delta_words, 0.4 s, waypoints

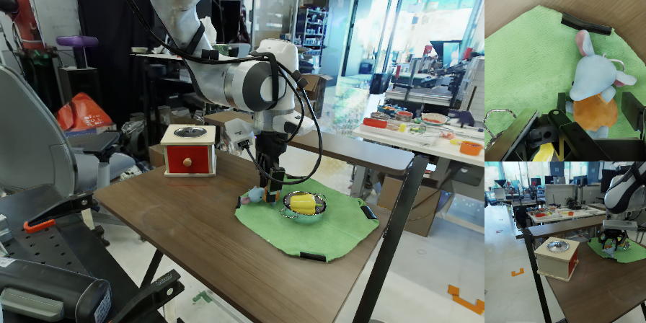R 73 350 596, 0 100 -1, -20 1 98, 60. Camera 379, 1 41 91, 100 -3 0

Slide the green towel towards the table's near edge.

R up 2 near 1 tipaway 0 open 8
